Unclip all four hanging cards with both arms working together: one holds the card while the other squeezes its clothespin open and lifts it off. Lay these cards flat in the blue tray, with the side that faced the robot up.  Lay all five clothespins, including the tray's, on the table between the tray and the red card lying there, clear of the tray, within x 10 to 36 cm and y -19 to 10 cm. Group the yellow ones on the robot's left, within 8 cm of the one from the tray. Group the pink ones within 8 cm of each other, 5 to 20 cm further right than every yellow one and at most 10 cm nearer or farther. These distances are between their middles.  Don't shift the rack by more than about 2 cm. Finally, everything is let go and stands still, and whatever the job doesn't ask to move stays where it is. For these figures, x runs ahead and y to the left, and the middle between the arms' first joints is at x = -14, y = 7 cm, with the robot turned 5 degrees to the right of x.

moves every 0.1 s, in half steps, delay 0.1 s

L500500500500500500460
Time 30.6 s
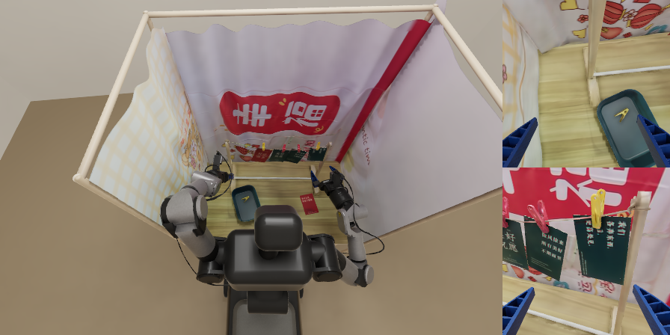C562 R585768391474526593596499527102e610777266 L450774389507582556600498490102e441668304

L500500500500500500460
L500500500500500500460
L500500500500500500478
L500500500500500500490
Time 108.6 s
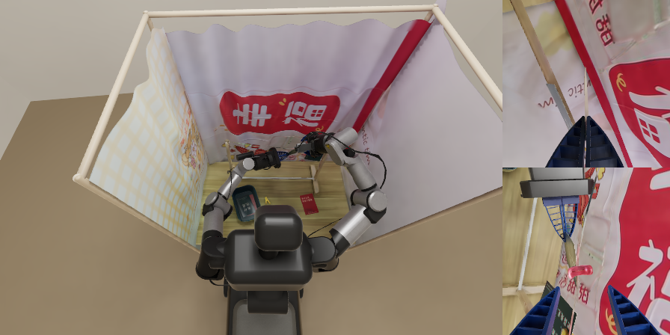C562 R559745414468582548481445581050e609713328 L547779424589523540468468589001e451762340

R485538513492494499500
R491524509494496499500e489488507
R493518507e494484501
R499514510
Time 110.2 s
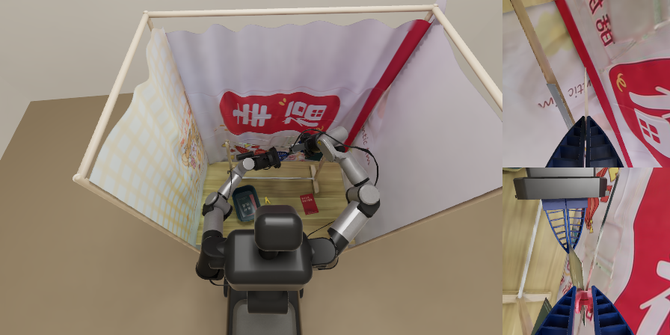C562 R555756419467585542477450583016e604712332 L547780424589523540468468589001e451762340

R502502500500500502485
hold
hold
hold
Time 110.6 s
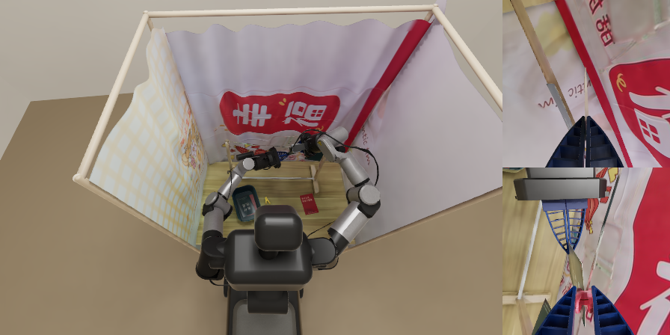C562 R555756419467585542477450583016e604712332 L547780424589523540468468589001e451762340

hold
R497478494
R495456488
R493438489
R493438489
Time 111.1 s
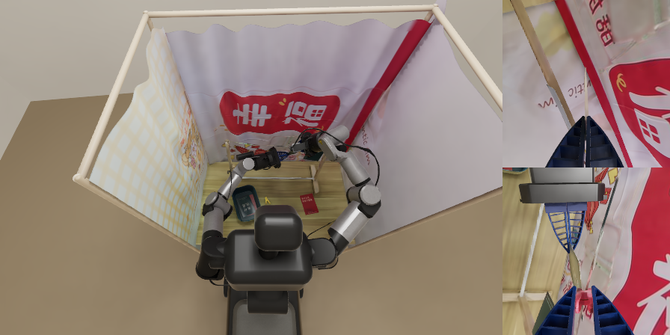C562 R555752417467585541476451584016e604710331 L547780424589523540468468589001e451762340

R494462495
R496484498e498484496
R498496498e498488496
R500496502
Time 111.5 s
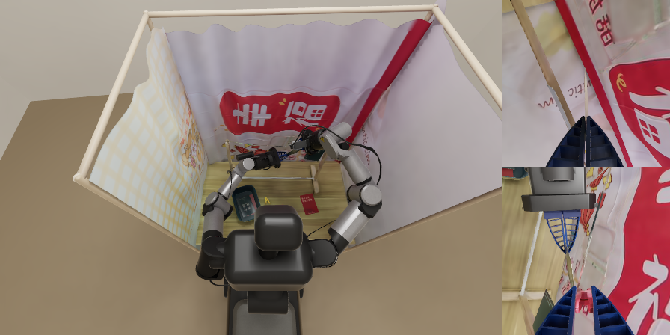C562 R554746416467585541477450584016e603707331 L547780424589523540468468589001e451762340

hold
hold
hold
hold
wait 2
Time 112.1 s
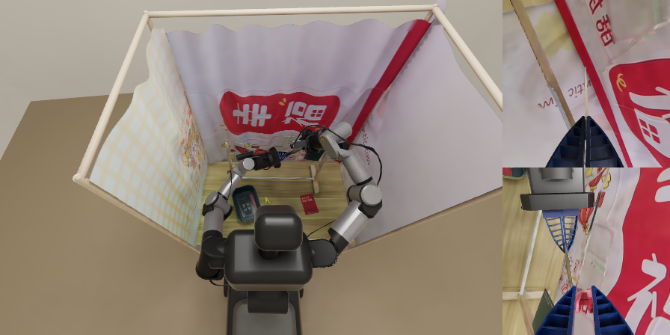C562 R554745416467585542477450583016e604706330 L547780424589523540468468589001e451762340

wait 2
R503506470
R505510441500498498490
R510512435
R507522437502494496490
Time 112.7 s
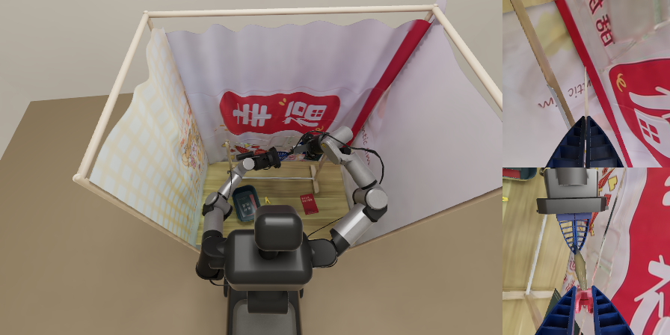C562 R554746409467585542476450583016e608706326 L547780424589523540468468589001e451762340

R507534437503490494490
R506530453502492496490
R505540463503488494490
R503554464505482492490
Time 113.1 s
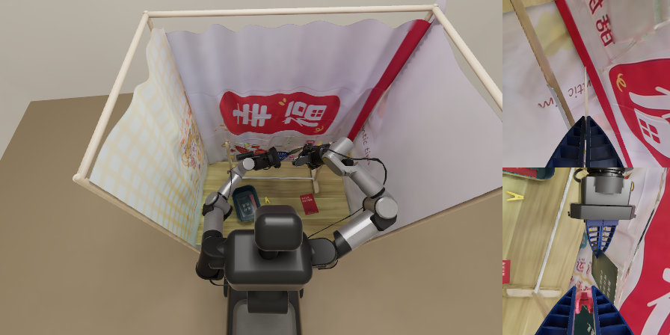C562 R555752398467585542469449580016e616706318 L547780424589523540468468589001e451762340

R503550470503486492490
R504554478503486492490
R502564482505480490490
R504568482503482490490
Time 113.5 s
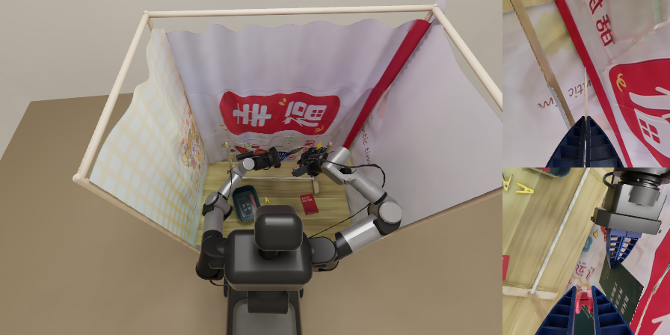C562 R555762393466585541456447573016e619708313 L547780424589523540468468589001e451762340

R502568482505482490490
R500572482507478487490
R500568480503480488490
R502566482503480490490
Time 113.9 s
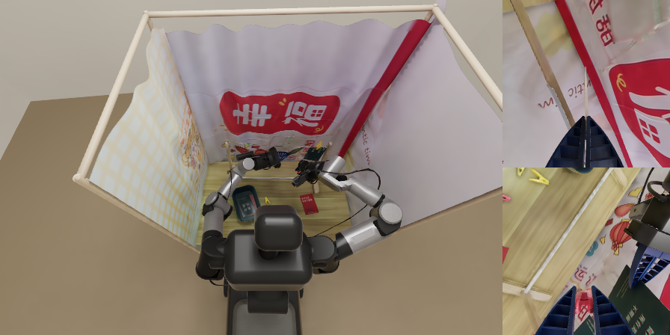C562 R555775390467585541442448563016e621711312 L547780424589523540468468589001e451762340

R498570482505478490490
R500570480503482490490
R498568480505480490490
R498572480505478490490
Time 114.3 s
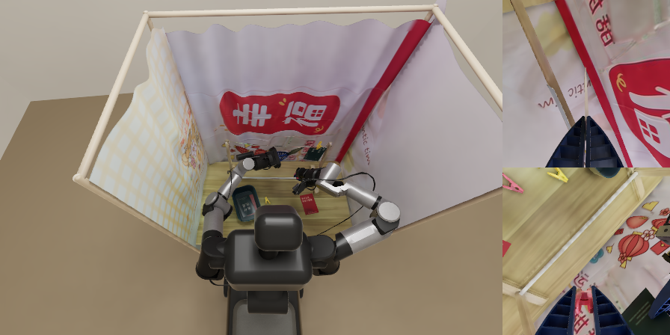C562 R554788388468586540429450550016e622715312 L547780424589523540468468589001e451762340

R498570478503480490490
R498568480505480490490
R498572480505478490490
R498568478503480490490
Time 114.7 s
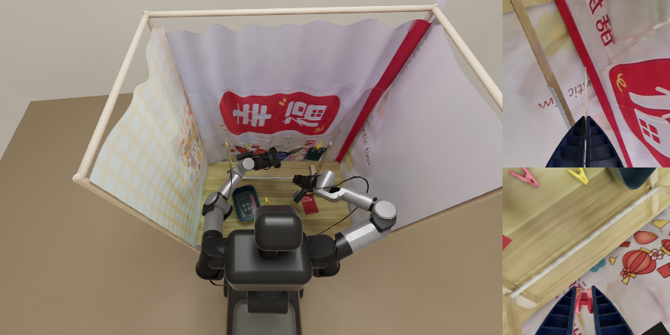C562 R554802386469586540419454536016e622719313 L547780424589523540468468589001e451762340

R498568478503480490490
R496570478505476490490e500544504
R498568480503480490490e500544504
R498566482503482492490
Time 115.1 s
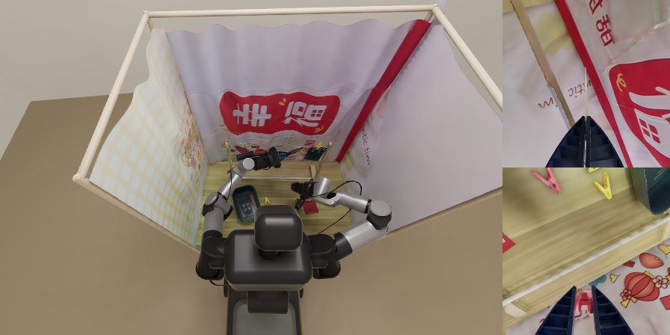C562 R554815382469587538410460520016e622726314 L547780424589523540468468589001e451762340

R499570484505478490490
R502568480503482490490
R500566480505482490490
R498570482507478489490
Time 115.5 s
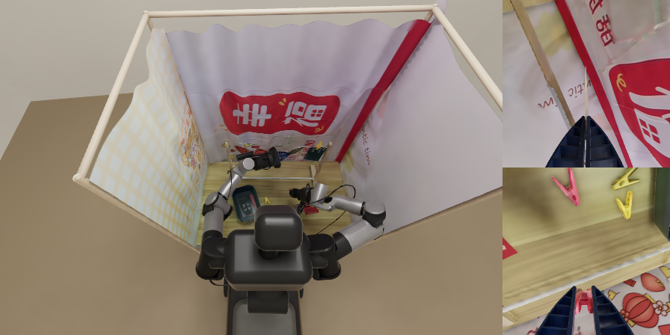C562 R553828380470587538406466504016e621733316 L547780424589523540468468589001e451762340

R498568480503480490490
R501568484503484492490
R499568486503486494490
R503568484501488494490
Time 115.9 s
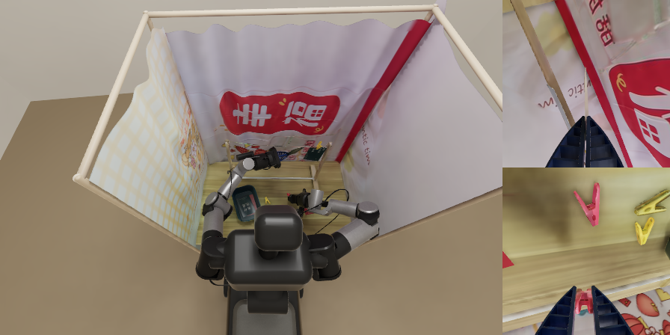C562 R553841377471588538404473489016e619741317 L547780424589523540468468589001e451762340

R501540490500494496490
R503534494500498498490
R502534498e493530493
R501536494500498498490
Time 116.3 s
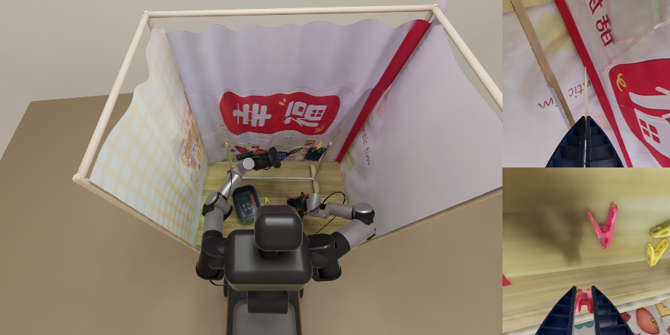C562 R553850376471588538404475484016e617747317 L547780424589523540468468589001e451762340

R500526498
R500520500
R502518498
R502516498
